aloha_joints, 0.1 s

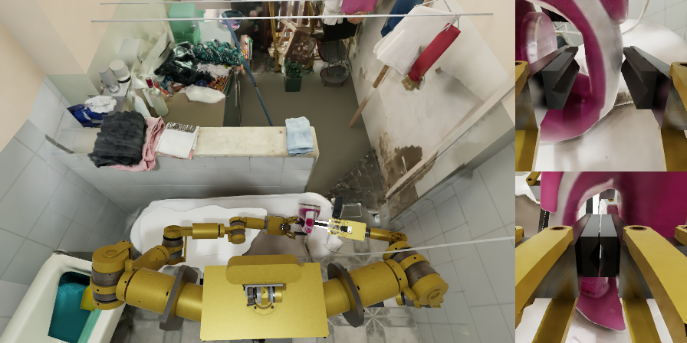R joints -118 66 123 -77 114 93 -136, 321 -281 131, 27 95 -16, 90 -19 38, 1. L joints 46 96 -2 -58 -54 13 33, 307 -228 96, 4 -88 -48, -91 16 -37, 37. Camera -116 15 1458, 48 -1 -87, -3 -100 0
[0.798, 1.676, -0.035, -1.019, -0.942, 0.230, 0.579, 0.40, -2.066, 1.151, 2.152, -1.349, 1.997, 1.618, -2.374, 0.01]

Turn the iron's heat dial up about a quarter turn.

[0.798, 1.676, -0.035, -1.019, -0.942, 0.230, 0.579, 0.00, -2.053, 1.144, 2.144, -1.310, 1.996, 1.627, -2.400, 0.01]
